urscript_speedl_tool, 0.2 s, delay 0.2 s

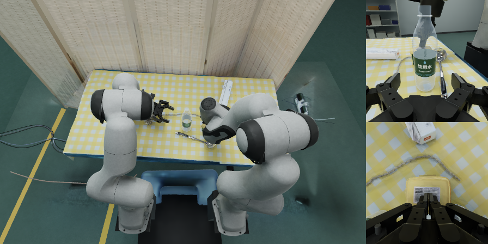R 188 1047 568, 17 97 20, 75 1 -66, 1. L -49 1030 623, 93 26 -27, -28 0 -96, 85. Camera 1145, 2 87 49, 100 -3 0

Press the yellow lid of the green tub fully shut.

speedl(in_tool([0.000, -0.006, -0.038, -0.02, 0.03, 0.01]), a=5) # right
rq_move(88) # right
speedl(in_tool([0.000, 0.000, 0.000, 0.00, 0.00, 0.00]), a=5) # left
rq_move(0) # left
